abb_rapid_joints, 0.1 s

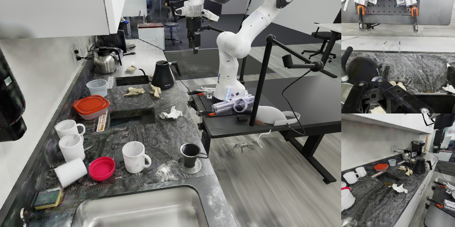R joints 8 -50 12 -149 7 96 12, 257 107 277, -6 -4 -100, -3 100 -4, 88. Camera 518 1109 594, -12 -82 -57, -99 14 -1
MoveAbsJ [7.9,-50.2,11.5,-149.3,7.4,96.1,11.6], vmax, fine, tool0;
g_MoveTo 87.8;

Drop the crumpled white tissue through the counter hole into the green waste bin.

MoveAbsJ [8.3,-46.7,13.4,-148.6,8.6,99.6,12.5], vmax, fine, tool0;
